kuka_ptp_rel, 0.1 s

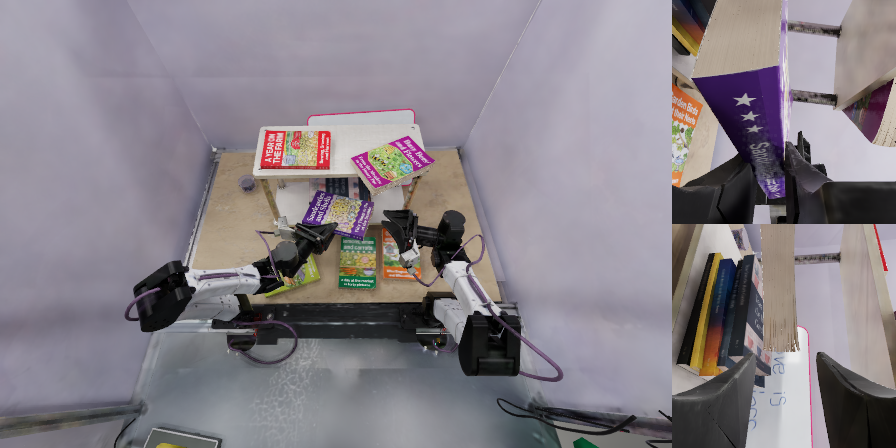R joints 0 51 20 20 -77 -96, 243 -150 231, 23 97 -6, 10 4 99, 46. L joints -61 66 20 42 -30 -96, 226 12 219, 85 -52 -9, 12 3 99, 19. Camera -176 -3 952, 49 1 -87, 0 -100 -1

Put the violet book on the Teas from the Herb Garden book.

R: PTP_REL {A1 0.01, A2 -0.02, A3 0.00, A4 0.05, A5 0.05, A6 0.04}
R: GRIP(45.4)
L: PTP_REL {A1 0.28, A2 -0.08, A3 -0.08, A4 0.35, A5 0.60, A6 0.03}
L: GRIP(0.0)
